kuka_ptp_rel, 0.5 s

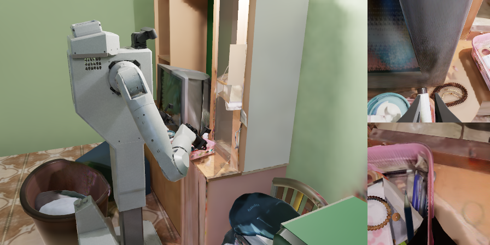R joints -16 -37 58 114 -73 -27 -55, 474 -11 65, 65 23 -73, 23 -97 -11, 4. L joints -36 45 -10 -138 51 26 -43, 369 256 151, 81 2 -58, 1 -100 -1, 15. Camera -298 -1634 888, 34 87 -34, 93 -36 0

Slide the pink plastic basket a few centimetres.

R: PTP_REL {A1 22.62, A2 16.19, A3 -23.06, A4 2.44, A5 18.52, A6 -9.65, A7 -1.29}
R: GRIP(0.0)
L: GRIP(16.4)
